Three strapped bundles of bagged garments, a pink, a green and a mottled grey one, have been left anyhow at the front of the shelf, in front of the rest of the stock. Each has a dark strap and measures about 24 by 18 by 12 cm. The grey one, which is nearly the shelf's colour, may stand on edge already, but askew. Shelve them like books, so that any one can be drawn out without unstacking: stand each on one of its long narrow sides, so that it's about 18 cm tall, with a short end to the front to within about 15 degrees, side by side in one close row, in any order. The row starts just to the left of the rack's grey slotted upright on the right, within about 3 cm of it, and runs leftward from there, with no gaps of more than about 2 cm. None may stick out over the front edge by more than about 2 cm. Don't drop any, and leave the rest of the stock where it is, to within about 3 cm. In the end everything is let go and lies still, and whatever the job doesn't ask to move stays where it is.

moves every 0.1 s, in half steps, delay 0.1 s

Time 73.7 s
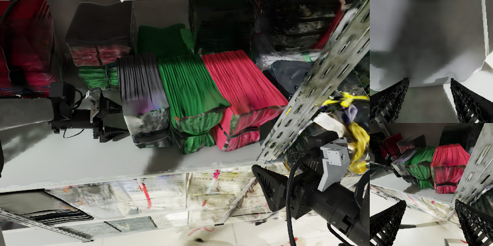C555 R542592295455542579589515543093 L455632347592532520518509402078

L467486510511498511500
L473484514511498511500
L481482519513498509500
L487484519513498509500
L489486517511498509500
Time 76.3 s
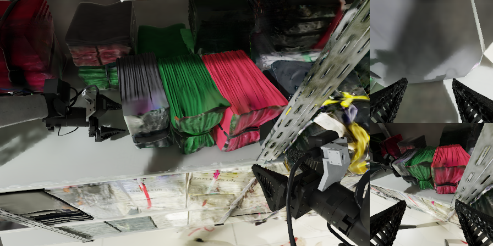C555 R542592295455542579589515543093 L452631347591536522518515403089

L459446431477478516500
L446426412475470520500
L440420406476464522500
L441424398479460521500
L443430398481458519500
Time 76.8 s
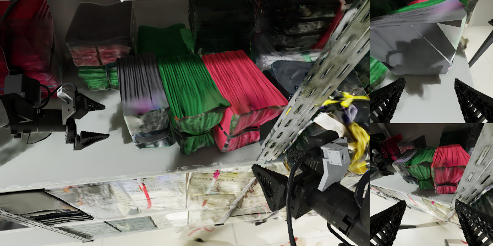C555 R542592295455542579589515543093 L445614333582546534531514406093

L446440406485458517500
L450446414491460515500
L459460427493464512500
L464472439493470508500
L475490460492478503500
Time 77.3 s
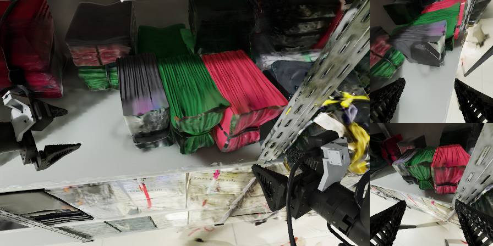C555 R542592295455542579589515543093 L436597315566552554551522417093

L482500475490484501500
L489512485488488499500
L493516491488492499500
L492518495488494499500
L492516497490494499500
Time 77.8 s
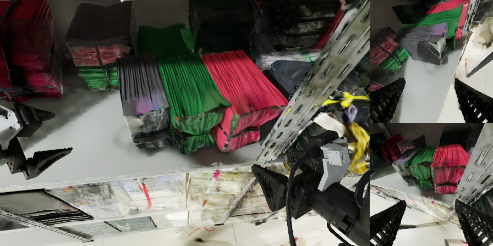C555 R542592295455542579589515543093 L434594311562552559556523420093

L492516497490496499500
L492516497490496499500
L494514498492496499500
L496510500494498500500
L498508500
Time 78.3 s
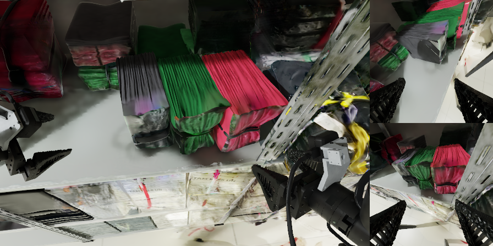C555 R542592295455542579589515543093 L433595311561554558557521421093

L498508502
L500506502
L500504502
hold
hold
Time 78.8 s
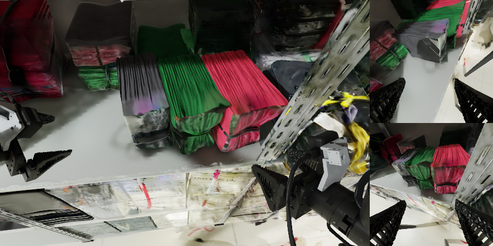C555 R542592295455542579589515543093 L433596311561555558558520421093

hold
hold
hold
hold
hold
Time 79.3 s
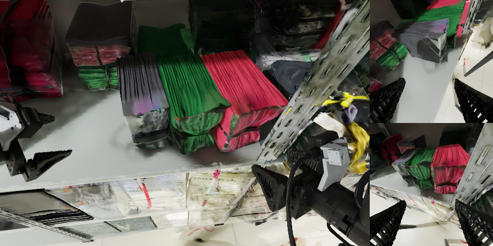C555 R542592295455542579589515543093 L433596311561555558558520421093

hold
hold
hold
hold
hold
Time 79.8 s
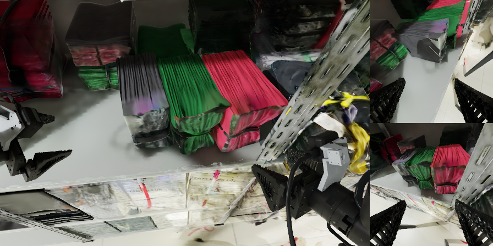C555 R542592295455542579589515543093 L433596311561555558558520421093

done
